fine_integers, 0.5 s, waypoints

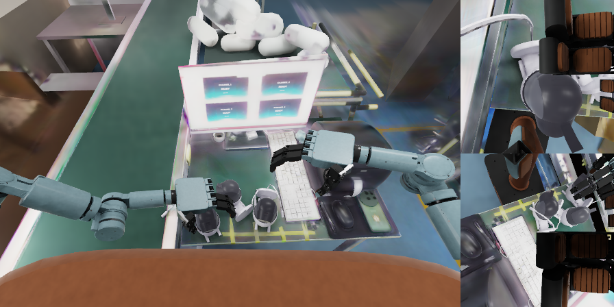R 392 -197 270, -17 -2 -99, -72 -69 14, 123, tips -78 -50 122, -114 -187 106, -91 -203 100, -14 -81 60, 5 -91 52. L 336 91 111, -14 15 -98, 57 -80 -20, 114, tips -78 58 117, -104 186 106, -79 196 103, -12 83 61, 8 91 53. Base. Camera 62 3 803, 62 2 -79, 1 -100 -1
39192,-19698,27035,28004,-12066,-2276,12317,-7790,-4985,12173,-11409,-18678,10631,-9141,-20264,9968,-1403,-8067,6002,547,-9124,5154,33580,9125,11058,-28135,-9091,1307,11388,-7791,5766,11742,-10446,18565,10628,-7905,19649,10323,-1210,8258,6135,834,9150,5251,0,0,0

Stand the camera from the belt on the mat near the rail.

39189,-19697,27054,28002,-12061,-2274,12309,-7740,-5047,12145,-11397,-18660,10644,-9137,-20257,9972,-1403,-8062,5992,548,-9134,5185,32682,8871,15145,-28121,-9074,1242,11601,-7769,5784,11732,-10452,18576,10622,-7909,19659,10318,-1209,8240,6095,833,9129,5192,-3,-4,1
